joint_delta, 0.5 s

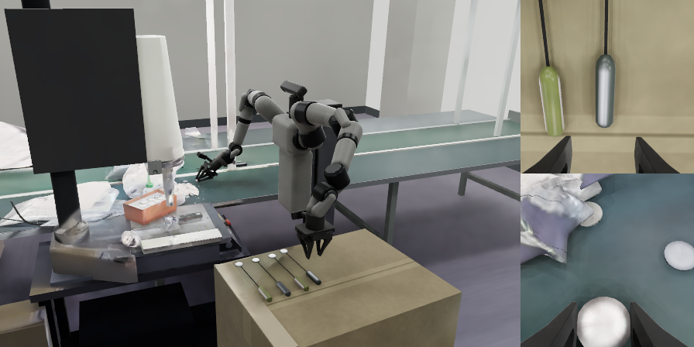R joints -44 91 -99 -90 84 -38 -9, 340 -489 30, 81 2 -58, 2 -100 -1, 30. L joints -67 95 -78 -61 2 -41 -62, 261 627 174, 0 0 -100, -100 -8 0, 37. Torso joints 547. Base. Camera 843 1689 867, -34 -88 -34, -93 36 0

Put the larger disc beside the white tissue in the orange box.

R427552446373411545577496 L500500500500500500500501 B500500500
